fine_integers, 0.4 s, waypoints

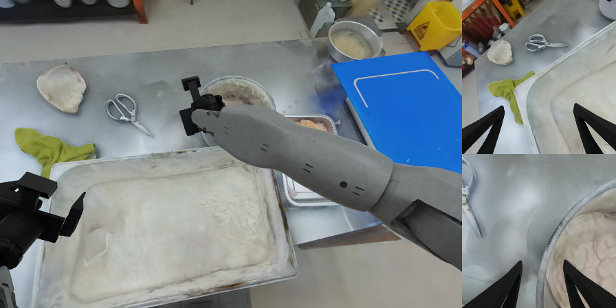R 663 -50 101, 48 15 -87, 30 -95 0, 53. L 451 239 190, 79 -3 -62, -34 -85 -39, 89. Camera 321 -70 663, 37 -11 -92, -8 -99 8
66324,-4998,10150,-29262,-4531,-7828,5294,45093,23928,18994,-25468,7398,-12522,8913

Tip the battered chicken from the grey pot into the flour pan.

66324,-4998,10150,-29258,-4501,-7846,0,45094,23900,18993,-25469,7404,-12525,8890
